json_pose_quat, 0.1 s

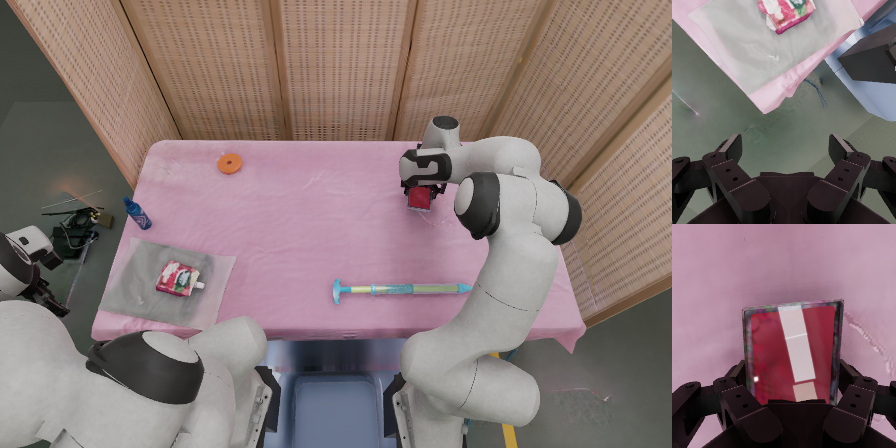R 636 -264 34, -2 1 -100, -15 -99 -1, 77. L 132 616 291, 0 0 -100, -65 -76 0, 85. Camera -147 2 1131, 51 1 -86, 4 -100 2
{"right": {"position": [0.636, -0.264, 0.034], "rotation": [0.006, -0.997, 0.075, 0.010], "gripper": 0.077}, "left": {"position": [0.132, 0.616, 0.291], "rotation": [0.000, -0.939, 0.344, 0.001], "gripper": 0.085}}

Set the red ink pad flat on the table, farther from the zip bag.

{"right": {"position": [0.647, -0.265, 0.026], "rotation": [0.002, -0.998, 0.062, 0.001], "gripper": 0.038}}
